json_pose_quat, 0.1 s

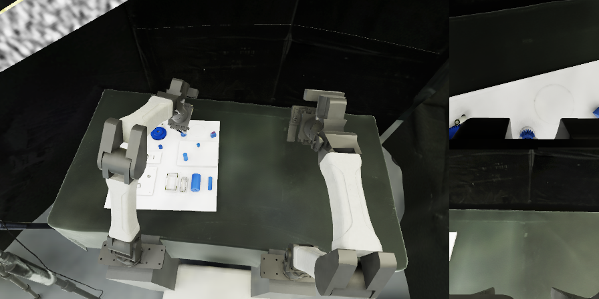R 345 -246 242, 76 0 -65, 0 -100 -1, 72. L 456 160 44, 41 -8 -91, -19 -98 -1, 12. Camera -118 -25 899, 51 2 -86, 7 -100 3
{"right": {"position": [0.345, -0.246, 0.242], "rotation": [0.004, -0.909, 0.004, -0.417], "gripper": 0.072}, "left": {"position": [0.456, 0.160, 0.044], "rotation": [0.018, 0.972, -0.096, 0.214], "gripper": 0.012}}

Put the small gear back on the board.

{"right": {"gripper": 0.074}, "left": {"position": [0.455, 0.162, 0.036], "rotation": [0.018, 0.971, -0.092, 0.222], "gripper": 0.000}}
